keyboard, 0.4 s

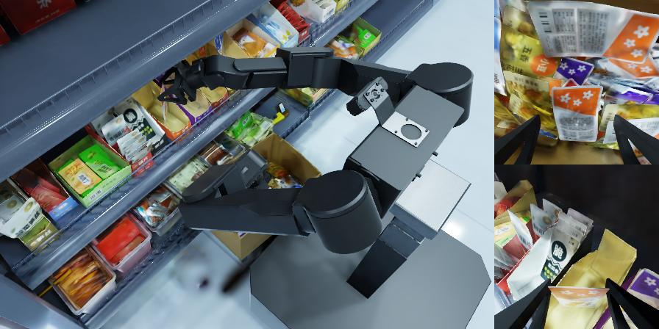R -235 766 770, -91 41 0, -3 -6 100, 57. L 30 1161 667, 12 99 4, -65 11 -75, 76. Camera 1455, 0 83 56, 100 0 0

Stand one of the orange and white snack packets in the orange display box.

R> a9 f1 w8 l1 x4 L> x1
